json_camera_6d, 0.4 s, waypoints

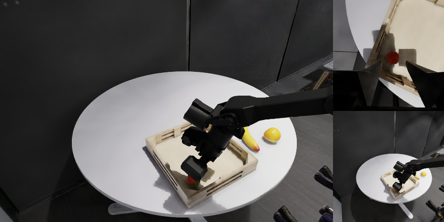R 98 173 648, -26 71 65, 61 -40 68, 55. Camera 600, -4 -82 -57
{"arm": {"position": [0.098, 0.173, 0.648], "rotation": [-0.745, -0.579, 0.331, 0.613, -0.399, 0.682], "gripper": 0.055}}

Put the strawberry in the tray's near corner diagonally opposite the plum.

{"arm": {"position": [0.116, 0.135, 0.613], "rotation": [-0.744, -0.582, 0.329, 0.614, -0.399, 0.682], "gripper": 0.086}}
